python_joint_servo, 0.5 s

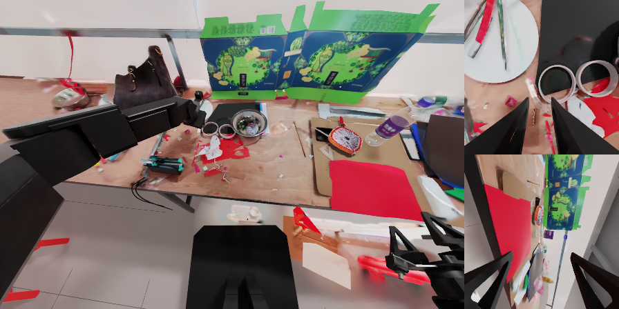R joints 47 76 45 -103 64 -64 61, 249 -418 140, 97 -7 -24, 24 -1 97, 95. L joints 57 -31 -82 70 72 20 -48, 673 185 61, 37 -12 -92, -34 -94 -1, 35. Torso joints 38. Base. Camera 216 28 566, 50 2 -86, 0 -100 -2
right.servo_j([0.819, 1.325, 0.783, -1.791, 1.120, -1.116, 1.059])
right.gripper.move(0.095)
left.servo_j([0.994, -0.536, -1.433, 1.218, 1.262, 0.356, -0.842])
left.gripper.move(0.035)
torso.move(0.038)
base.move(0.000, 0.000, 0.000)

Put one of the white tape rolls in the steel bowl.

right.servo_j([0.819, 1.325, 0.783, -1.799, 1.120, -1.116, 1.059])
right.gripper.move(0.096)
left.servo_j([0.994, -0.503, -1.433, 1.096, 1.266, 0.276, -0.809])
base.move(0.000, 0.000, -0.001)
